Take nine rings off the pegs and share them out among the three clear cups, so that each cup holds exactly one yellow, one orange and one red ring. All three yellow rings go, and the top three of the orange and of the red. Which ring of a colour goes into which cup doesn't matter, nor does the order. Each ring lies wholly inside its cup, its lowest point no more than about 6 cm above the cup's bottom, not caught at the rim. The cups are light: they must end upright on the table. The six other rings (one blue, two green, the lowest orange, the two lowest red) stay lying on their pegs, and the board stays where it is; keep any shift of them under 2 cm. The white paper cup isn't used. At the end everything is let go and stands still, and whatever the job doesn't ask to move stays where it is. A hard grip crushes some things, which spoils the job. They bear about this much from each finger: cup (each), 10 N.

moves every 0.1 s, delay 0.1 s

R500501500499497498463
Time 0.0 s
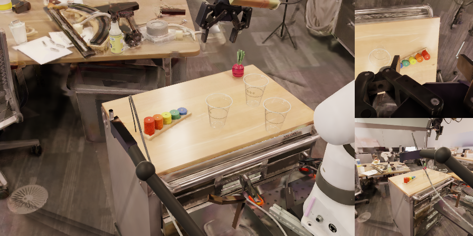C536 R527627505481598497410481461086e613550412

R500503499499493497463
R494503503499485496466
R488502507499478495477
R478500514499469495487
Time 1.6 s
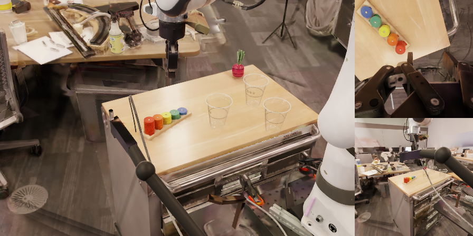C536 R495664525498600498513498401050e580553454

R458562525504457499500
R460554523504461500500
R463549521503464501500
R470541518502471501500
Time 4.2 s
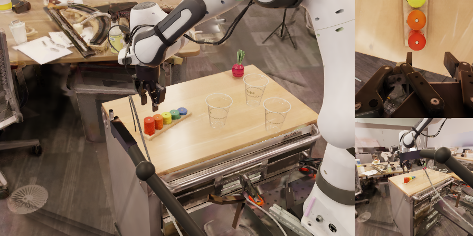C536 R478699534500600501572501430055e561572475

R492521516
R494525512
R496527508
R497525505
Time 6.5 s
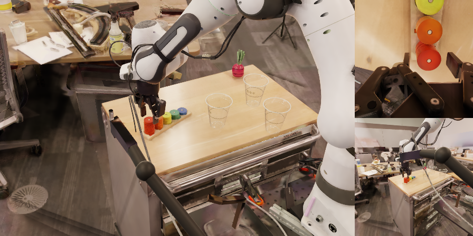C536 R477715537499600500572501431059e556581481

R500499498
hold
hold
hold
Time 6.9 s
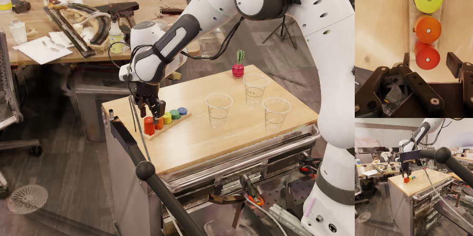C536 R477715537500600500573500431059e556581481

hold
hold
hold
hold
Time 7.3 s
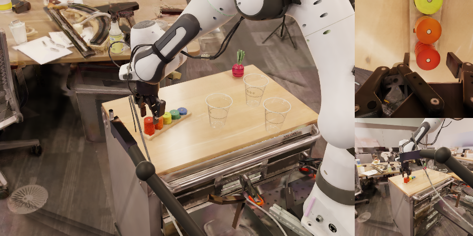C536 R477715537500600500572500431059e556581481

hold
R500500499499500500469
R500500498499500500469
R499500499500500500472
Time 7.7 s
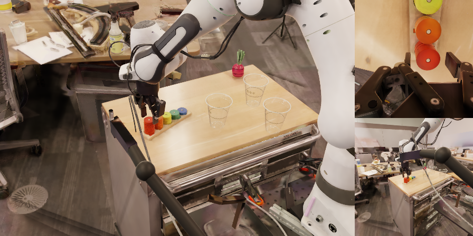C536 R477714537500600500572500430051e556581481

R499500499500500500482
R501500498499500499492
R503500496499500498492
R503497497499500499492
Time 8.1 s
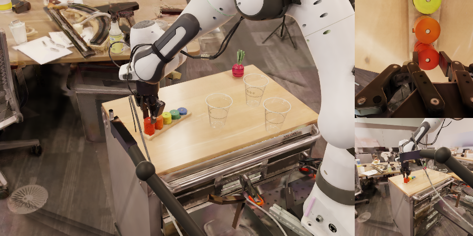C536 R477714537501600500572499430036e556581481

R502494497
R502489497
R502485497499500499490
R503475496498501499490
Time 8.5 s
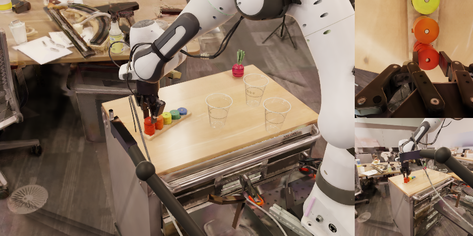C536 R478714536501600499572499430036e556581481

R504466495
R513451496
R522440497
R538436501501500503490
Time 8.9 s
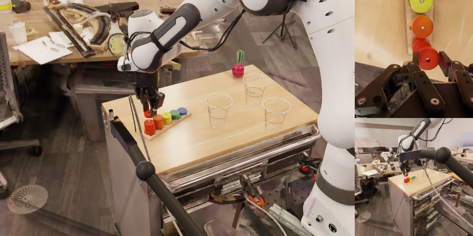C536 R478704536503600498570497429036e559576478

R551438504502499505490
R570451504502498505490
R582464503502497504490
R589480500502497503490
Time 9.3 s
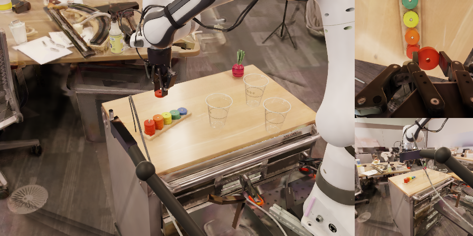C536 R490687540500600499569500427036e569565472

R591491498502497503490
R591497496503496502490
R591499497503496502490
R590499497503496502490
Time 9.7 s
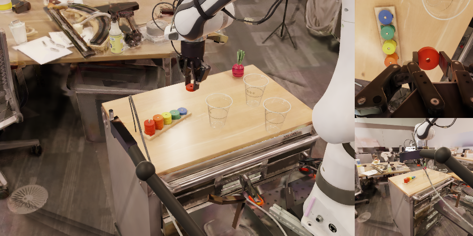C536 R516684542500600499569499427036e581556465

R589498498503496502490
R589497499504496501490
R588496499504496501490
R587497499503496501490
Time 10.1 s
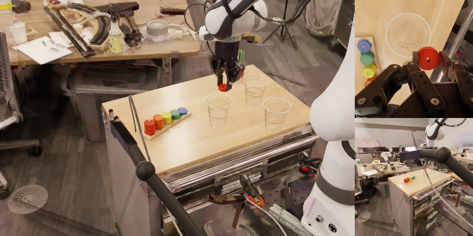C536 R543684543500600499569499428036e589552459

R585497498503495501490
R577497500504495501490
R570497501504496502490
R556498502505496502490
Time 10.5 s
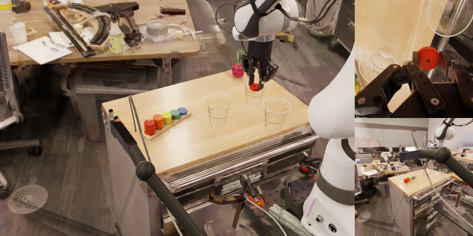C536 R568684543501600498570498428036e596549453

R546500503505496501490
R531508502504496501490
R521516502504496501490
R513521501503496501490
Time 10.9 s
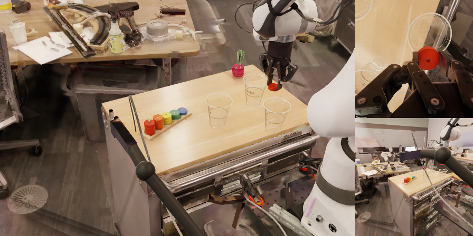C536 R582685544500600500569500428036e599549452

R508524501503496501490
R506522499501496500490
R505518496500497500490
R505512498500497500490
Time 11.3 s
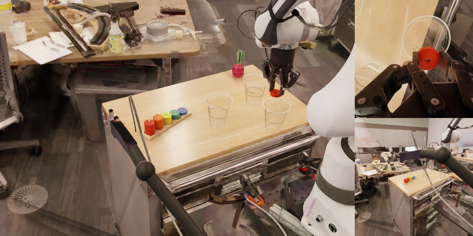C536 R583690542500600499570499428036e598549454

R504507501501497500490
R504504503502497501490
R503502504502497501490
R503502504503497501490
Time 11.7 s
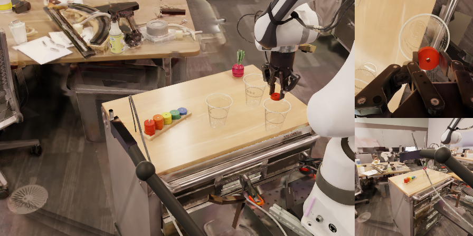C536 R584692541501600498570498428036e598550456

R503502504503497501490
R503502503502497501490
R503502501
hold
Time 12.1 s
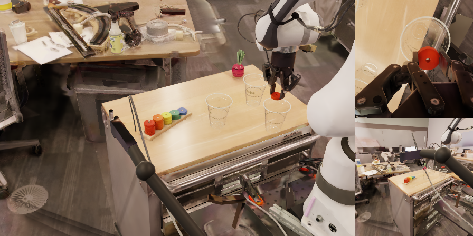C536 R584692542500600499571500430036e598550456

hold
hold
R498500499
hold
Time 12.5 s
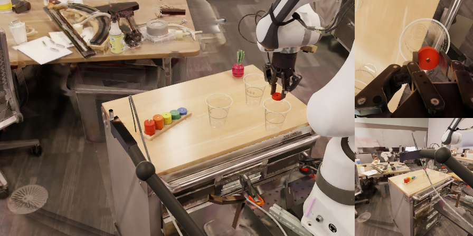C536 R585692542500600500572500431036e598550456

hold
hold
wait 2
R502503508502501500490
R503506515503501500490
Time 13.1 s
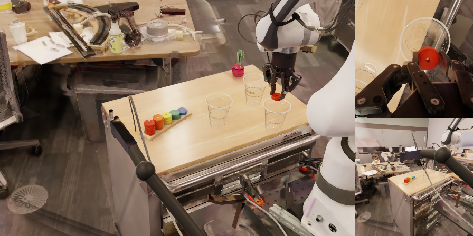C536 R585692542500600500572500431036e598550456

R504516515503501500490
R504525513
R503530509
R502533506
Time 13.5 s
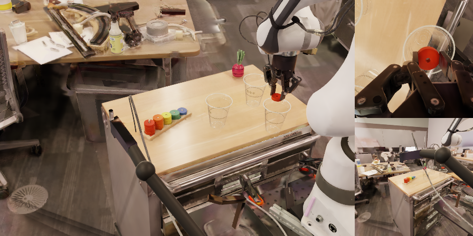C536 R586696545499600504571503430036e598551460

R501530505
R500527505
R500523505
R500520505
